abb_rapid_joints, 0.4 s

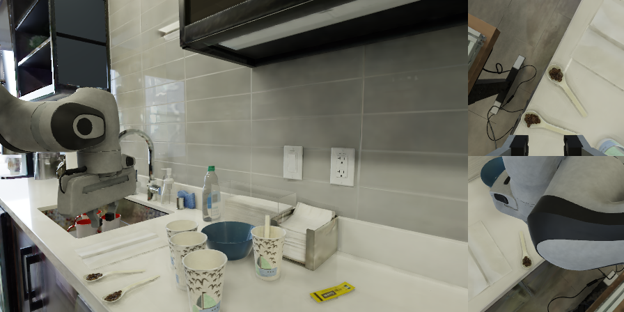R joints 30 -10 -5 -140 -1 131 -46, 422 196 170, 1 1 -100, 89 45 2, 28. Camera 180 -421 367, 74 67 -9, 67 -74 0
MoveAbsJ [29.8,-10.3,-4.8,-139.9,-1.1,130.7,-46.1], vmax, fine, tool0;
g_MoveTo 28.1;

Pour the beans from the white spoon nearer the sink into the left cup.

MoveAbsJ [32.7,2.9,-4.6,-133.0,0.3,135.8,-79.6], vmax, fine, tool0;
g_MoveTo 28.9;
